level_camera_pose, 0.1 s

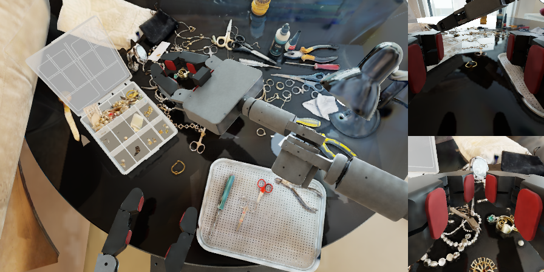R -98 706 424, -71 41 58, 64 5 76, 24. L -70 650 39, 32 17 93, 94 5 -33, 106. Camera 753, 3 95 30, 100 -3 0
R475677356429541558564505576024 L483663260532517593594505467106

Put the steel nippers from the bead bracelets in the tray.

R474679356428540557564505577027
